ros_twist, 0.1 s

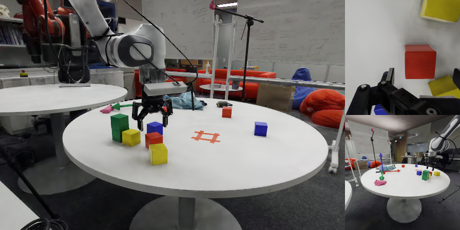R 561 -112 72, 0 -1 -100, -91 42 0, 89. Camera 26 -580 333, 78 56 -28, 59 -81 1

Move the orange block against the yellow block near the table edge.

twist: {linear: {x: 0.000, y: 0.000, z: 0.000}, angular: {x: 0.00, y: 0.00, z: 0.00}}
gripper: {position: 0.089}
